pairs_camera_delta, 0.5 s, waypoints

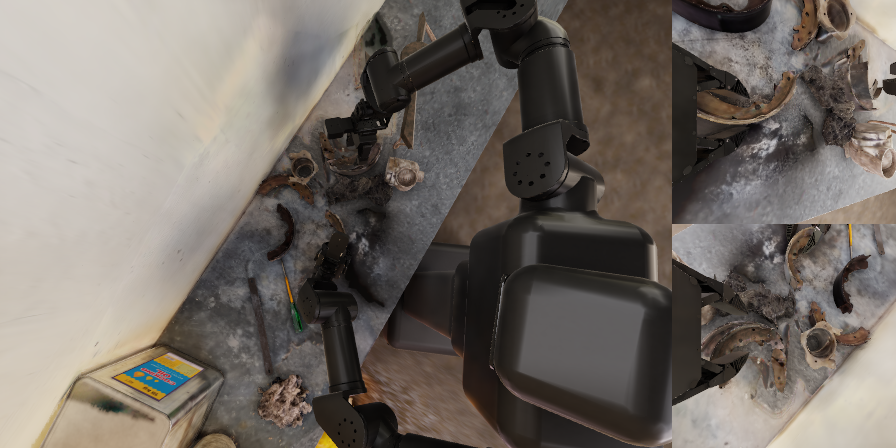R 58 -226 1037, -18 32 93, -27 -92 27, 65. L 7 86 1063, 20 -29 94, 91 42 -7, 51. Camera 1087, 0 -16 -99

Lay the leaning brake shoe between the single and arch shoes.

R: position x=+24 y=-10 z=+17 rotation rx=+3.4 ry=-7.3 rz=-19.8 grip=+1 | L: position x=-14 y=+45 z=-80 rotation rx=-0.1 ry=+0.0 rz=+0.0 grip=+2
